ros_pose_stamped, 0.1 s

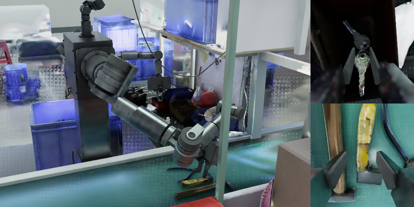R 365 -460 56, -26 -1 -97, -1 100 -1, 39. L 565 487 49, -4 -23 -97, -98 19 -1, 19. Camera -334 -1657 871, 35 87 -34, 93 -37 0
right_pose: {position: {x: 0.3647, y: -0.4596, z: 0.0555}, orientation: {x: 0.002, y: -0.991, z: 0.004, w: 0.132}}
right_gripper: {position: 0.0391}
left_pose: {position: {x: 0.5650, y: 0.4875, z: 0.0486}, orientation: {x: 0.630, y: -0.768, z: 0.077, w: 0.089}}
left_gripper: {position: 0.0189}

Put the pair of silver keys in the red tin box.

right_pose: {position: {x: 0.3646, y: -0.4598, z: 0.0554}, orientation: {x: 0.003, y: -0.991, z: 0.004, w: 0.132}}
right_gripper: {position: 0.0390}
left_pose: {position: {x: 0.5638, y: 0.4865, z: 0.0382}, orientation: {x: 0.631, y: -0.762, z: 0.095, w: 0.114}}
left_gripper: {position: 0.0000}
